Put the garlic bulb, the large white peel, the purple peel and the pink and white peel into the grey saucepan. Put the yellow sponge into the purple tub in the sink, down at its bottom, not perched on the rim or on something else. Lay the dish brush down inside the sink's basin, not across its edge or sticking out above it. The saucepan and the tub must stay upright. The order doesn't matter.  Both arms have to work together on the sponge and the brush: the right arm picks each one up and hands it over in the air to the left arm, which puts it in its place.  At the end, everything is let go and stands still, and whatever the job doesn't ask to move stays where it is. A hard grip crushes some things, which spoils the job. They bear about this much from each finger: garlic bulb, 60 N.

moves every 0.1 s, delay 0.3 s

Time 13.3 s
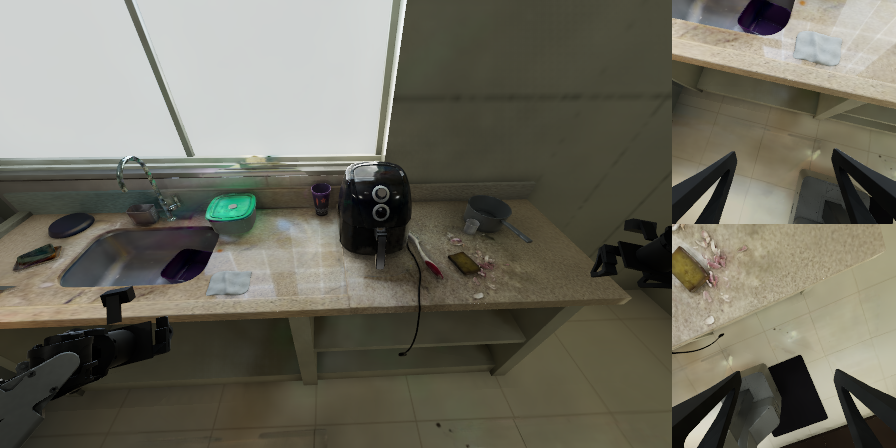C540 R666624343509597523593500464089e674558224 L398636317484582556596500527089e365591186 E500540

R507497490497500501500 L496492498
R508497491 L495492499500498500500
R509497491e501486496 L496494499e500491499
R508498494 L497495500
R505504493497500500500 L497496500
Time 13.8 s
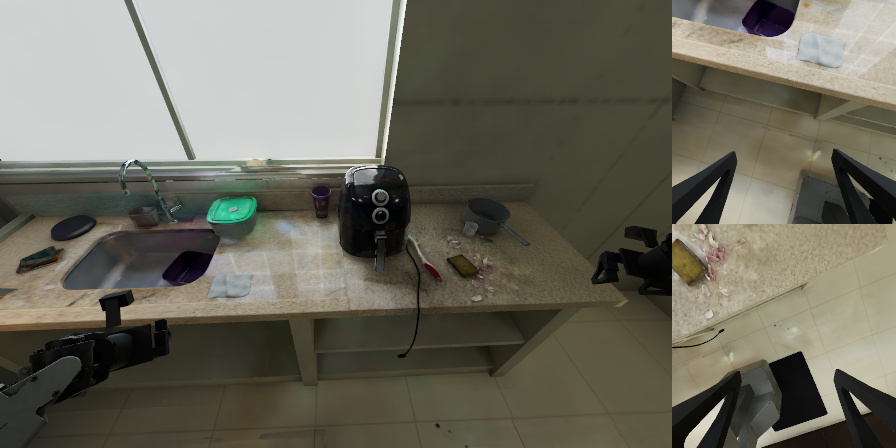C540 R666627340507597521593501464089e674558222 L397638317483581555596501528089e365592186 E500540

R504507493496500500500 L497497500
R504506494 L497497500
R503503496 L498497501
R503502497 L498498501
R502499499
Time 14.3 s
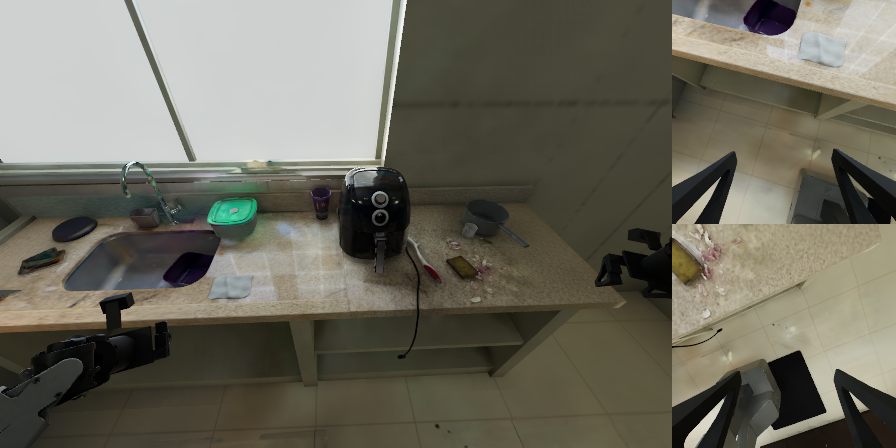C540 R668626340508598521593500464089e675556223 L397638314482582555595501531089e368592183 E500540

R501498500 L500498500
hold
hold
R500497500
R501496501
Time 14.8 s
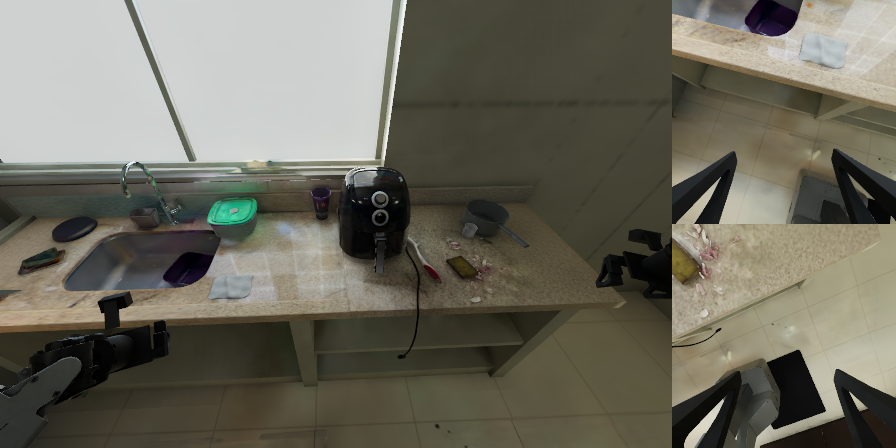C540 R668627340508598520593500464089e675556223 L396638314482582555595501531089e368592183 E500540

R501498500
R501501498
hold
R501498500
R501495502
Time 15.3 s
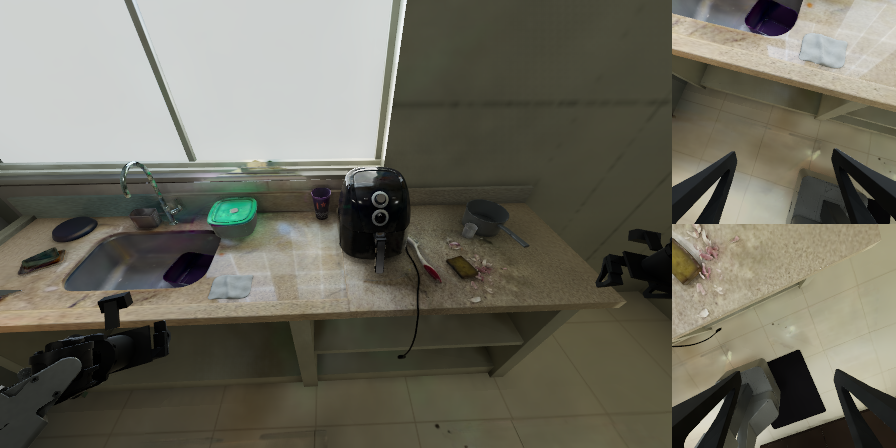C540 R668627340508598519593500464089e675556223 L396638314482582554595501531089e368592183 E500540

R500495502
hold
hold
R500497501
R500496501
